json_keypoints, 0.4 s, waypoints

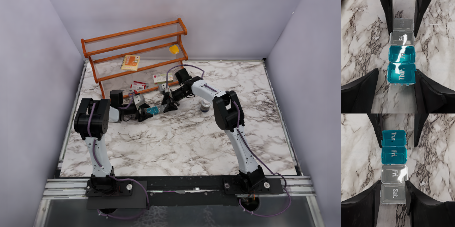R 405 66 26, -25 84 -48, 96 28 1, 39. L 389 142 19, 29 -92 -27, -95 -31 3, 57. Camera -155 47 962, 49 -2 -87, -1 -100 1
{"right": {"points": [434.9, -34.7, 83.9, 377.2, 57.9, 25.9, 433.4, 74.5, 26.2]}, "left": {"points": [354.1, 251.9, 51.4, 353.1, 130.0, 19.6, 425.9, 154.0, 17.6]}}

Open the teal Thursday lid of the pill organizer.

{"right": {"points": [434.5, -34.6, 84.2, 383.1, 59.8, 26.2, 426.5, 72.6, 26.3]}, "left": {"points": [376.8, 260.2, 87.0, 375.0, 138.1, 56.1, 447.8, 160.8, 56.4]}}
